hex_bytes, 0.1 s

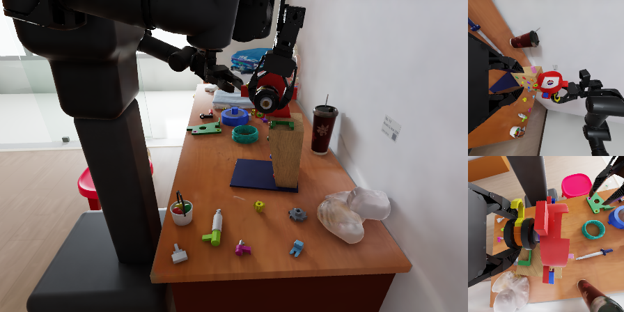R 87 278 750, -25 97 3, 96 25 -14, 70. L 6 301 989, 60 21 -77, -79 -1 -61, 35. Camera 552, 0 51 86, 100 1 0

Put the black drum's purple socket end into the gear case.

7F67F181B8157FE800B248008008008008008009E5
